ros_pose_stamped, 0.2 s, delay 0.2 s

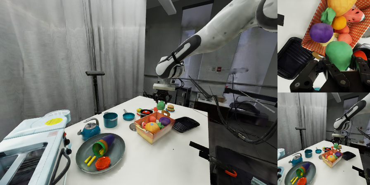R 569 -228 196, 0 1 -100, 95 31 0, 50. Camera 318 437 490, 55 -79 -28, -81 -58 4
pose: {position: {x: 0.5688, y: -0.2280, z: 0.1959}, orientation: {x: -0.588, y: -0.809, z: -0.003, w: 0.000}}
gripper: {position: 0.0498}

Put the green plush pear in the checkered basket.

pose: {position: {x: 0.6074, y: -0.1368, z: 0.2019}, orientation: {x: -0.612, y: -0.791, z: 0.002, w: 0.001}}
gripper: {position: 0.0103}
